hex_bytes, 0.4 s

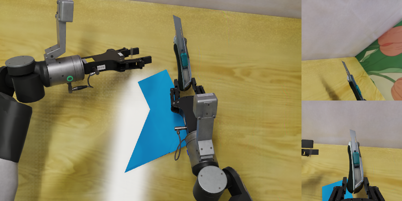R 83 888 267, -15 33 93, 99 12 12, 35. L -26 840 324, 92 27 29, 39 -70 -59, 69. Camera 981, 0 97 25, 100 0 0

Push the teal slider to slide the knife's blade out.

6E69CA78768A68382BFFF7337AC85188A6C5979001
